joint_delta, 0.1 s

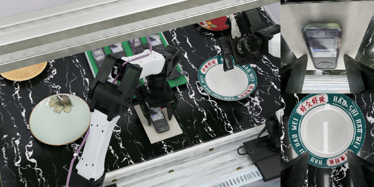R joints 7 66 45 -35 3 5, 268 -278 118, 56 0 -83, 1 -100 0, 64. L joints -51 122 87 -56 0 -51, 213 5 19, -2 1 -100, 0 -100 -1, 64. Camera -522 323 1198, 57 -20 -80, -33 -94 0

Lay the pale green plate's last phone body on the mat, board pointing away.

L503483530456495499501
